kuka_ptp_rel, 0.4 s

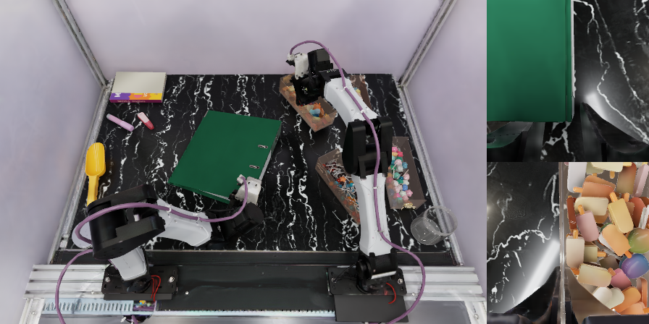R joints 11 142 127 -38 -12 -15, 583 -159 79, 55 33 -77, 50 -86 -1, 2. L joints -70 97 33 17 -39 -31, 211 17 23, 78 -28 -55, -36 -93 -3, 28. Camera -176 9 949, 51 2 -86, 1 -100 -2

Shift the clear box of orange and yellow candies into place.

R: PTP_REL {A1 0.00, A2 -0.14, A3 -0.50, A4 0.37, A5 0.00, A6 0.01}
R: GRIP(0.0)
L: PTP_REL {A1 -0.21, A2 0.05, A3 0.06, A4 0.06, A5 -0.67, A6 -0.38}
L: GRIP(28.5)
